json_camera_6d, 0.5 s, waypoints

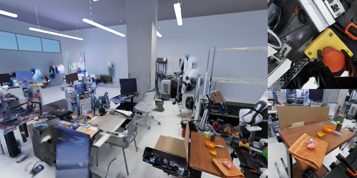R 1170 552 1311, 3 100 3, -98 4 -19, 38. Camera 888, 0 -98 -22
{"arm": {"position": [1.170, 0.552, 1.311], "rotation": [0.190, 0.028, -0.981, -0.981, 0.036, -0.189], "gripper": 0.038}}

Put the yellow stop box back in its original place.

{"arm": {"position": [1.174, 0.554, 1.321], "rotation": [0.190, 0.035, -0.981, -0.981, 0.044, -0.189], "gripper": 0.000}}
